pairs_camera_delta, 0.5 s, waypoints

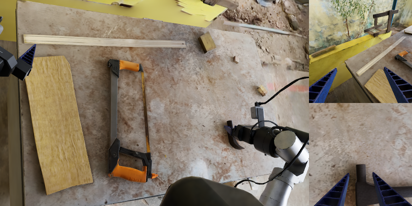R 297 92 1155, -44 -25 86, 88 6 47, 52. L -319 -158 670, 25 -66 71, 79 57 25, 103. Camera 861, 47 -30 -83

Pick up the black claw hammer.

R: position x=-4 y=-1 z=+3 rotation rx=+0.3 ry=-0.2 rz=+0.2 grip=-52
